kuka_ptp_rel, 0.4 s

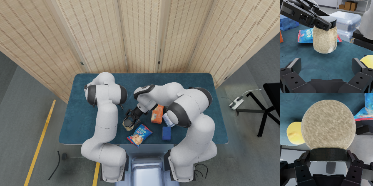R joints 13 17 22 -140 70 121 -16, 247 145 120, -54 68 -50, -78 -62 0, 56. L joints -16 43 31 -112 -35 75 135, 350 232 92, -74 -57 -35, -61 79 2, 85. Camera -122 25 1242, 49 2 -87, 0 -100 -2

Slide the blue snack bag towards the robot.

R: PTP_REL {A1 0.02, A2 2.58, A3 0.00, A4 0.80, A5 0.25, A6 1.19, A7 -1.54}
R: GRIP(38.6)
L: PTP_REL {A1 -0.19, A2 -0.08, A3 0.19, A4 -0.23, A5 -0.12, A6 0.22, A7 0.04}
L: GRIP(85.0)
